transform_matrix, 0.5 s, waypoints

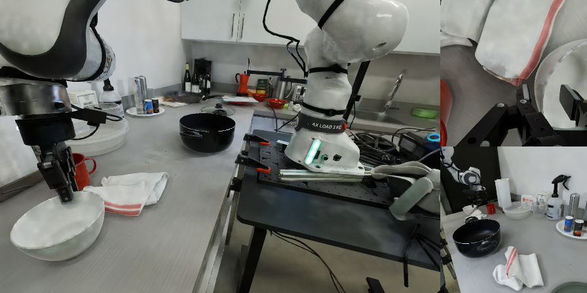R 534 357 76, -18 16 -97, -68 69 24, 40. Camera 176 567 355, 18 -88 -45, -97 -23 7
matrix: -0.708 -0.682 -0.184 0.534 -0.706 0.691 0.156 0.357 0.020 0.241 -0.970 0.076; gripper: 0.040

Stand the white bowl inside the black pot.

matrix: -0.703 -0.693 -0.156 0.538 -0.711 0.686 0.155 0.360 0.000 0.220 -0.975 0.056
